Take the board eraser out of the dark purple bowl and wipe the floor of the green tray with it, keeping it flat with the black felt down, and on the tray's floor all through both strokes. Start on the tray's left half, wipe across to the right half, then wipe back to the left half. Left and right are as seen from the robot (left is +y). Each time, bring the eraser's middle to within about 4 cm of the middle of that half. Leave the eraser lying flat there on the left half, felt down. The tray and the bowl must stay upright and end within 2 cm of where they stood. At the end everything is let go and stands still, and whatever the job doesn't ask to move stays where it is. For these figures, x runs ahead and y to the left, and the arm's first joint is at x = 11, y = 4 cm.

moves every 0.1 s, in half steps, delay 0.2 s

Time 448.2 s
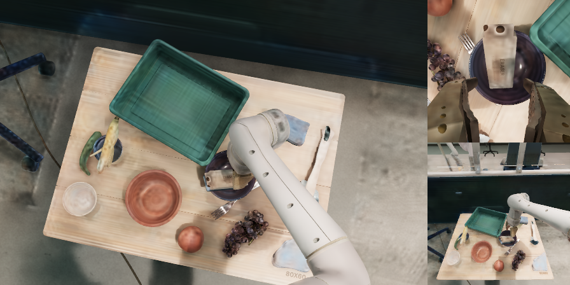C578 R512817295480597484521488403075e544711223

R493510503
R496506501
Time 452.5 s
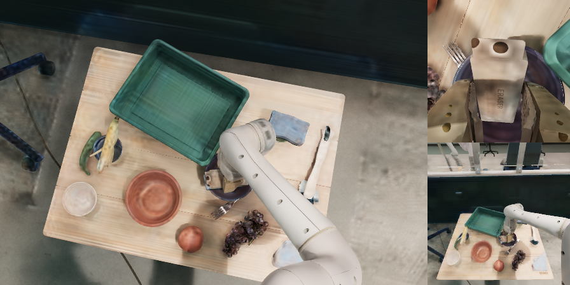C578 R506835293479596481526487404055e543719229

hold
hold
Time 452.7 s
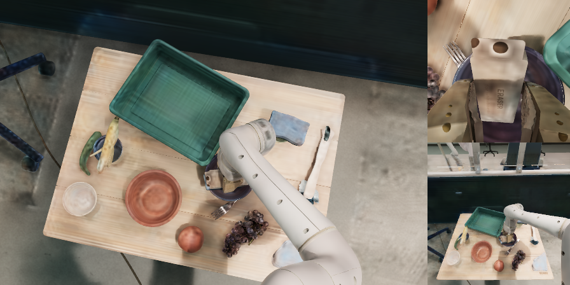C578 R506835292479596481526487404055e543719229

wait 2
R500484500
R500468500
R500438500502498500490
R502420502504496497490
R500400508509484494490
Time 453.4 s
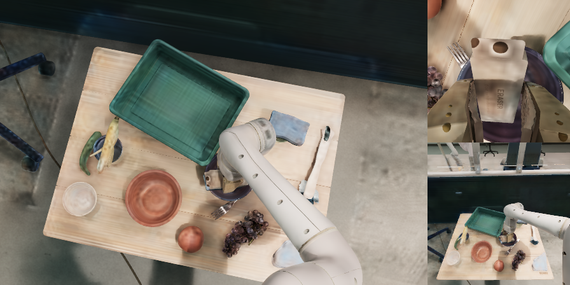C578 R506832292479596480526486405055e543717228

R494390513515476491490
R473400540516472489490
